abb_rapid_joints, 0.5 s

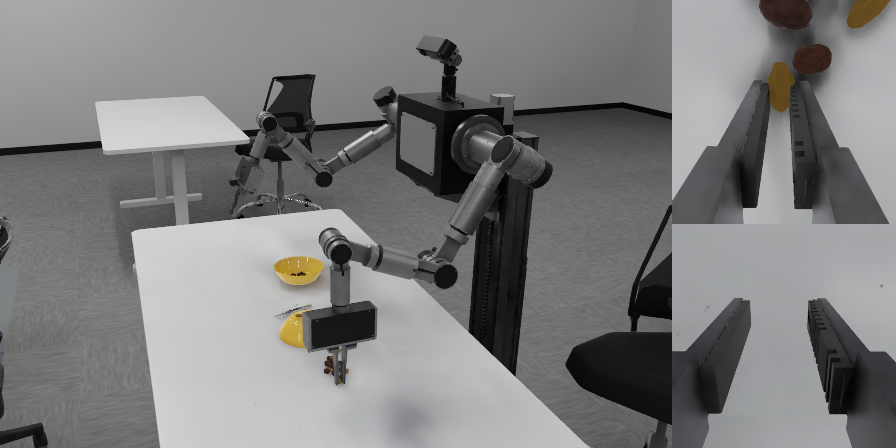R joints 145 -76 -89 -82 12 113 -3, 547 -388 153, 42 0 -91, -1 -100 0, 24. L joints -122 -88 95 -78 -5 110 84, 483 439 13, 0 0 -100, -100 -3 0, 9. Camera 940 1680 869, -32 -88 -34, -94 34 0
T_ROB_R: MoveAbsJ [145.3,-75.8,-88.6,-81.6,12.3,112.8,-3.3], vmax, fine, tool0;
T_ROB_R: g_MoveTo 24.5;
T_ROB_L: MoveAbsJ [-122.4,-87.8,95.2,-78.4,-4.9,110.5,83.5], vmax, fine, tool0;
T_ROB_L: g_MoveTo 8.7;

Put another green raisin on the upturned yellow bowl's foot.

T_ROB_R: g_MoveTo 25.1;
T_ROB_L: MoveAbsJ [-124.5,-87.9,94.9,-81.6,-5.0,115.8,83.5], vmax, fine, tool0;
T_ROB_L: g_MoveTo 6.6;
